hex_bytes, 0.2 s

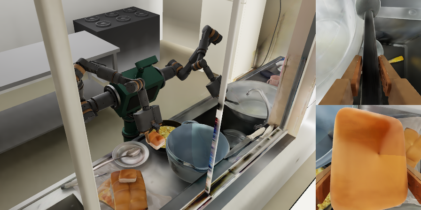R -21 909 1043, 23 90 -37, -68 -12 -72, 61. L 437 997 1523, 53 78 -33, -62 9 -78, 17. Base. Head 0 50. Camera 1188, 0 56 83, 100 0 0

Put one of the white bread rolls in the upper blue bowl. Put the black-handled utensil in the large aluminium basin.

94F5E68298DB7FB7152DA91D5D38C87EF7E17F3FFF800800800800800
